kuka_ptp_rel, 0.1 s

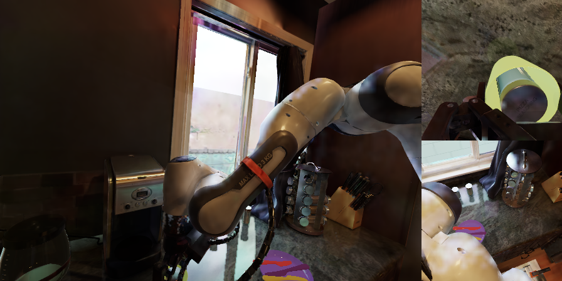R joints 20 26 25 -115 -19 138 23, 432 424 93, 1 -1 -100, -56 83 -1, 76. Camera 41 577 528, 86 -51 -10, -50 -86 8

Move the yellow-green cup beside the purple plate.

GRIP(36.2)
